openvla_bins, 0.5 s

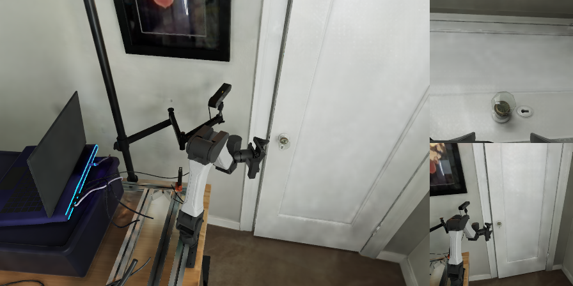R 229 22 1185, 96 -7 25, -10 80 59, 74. Camera 892, 0 -78 -62

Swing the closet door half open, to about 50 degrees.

128 125 135 134 130 127 255
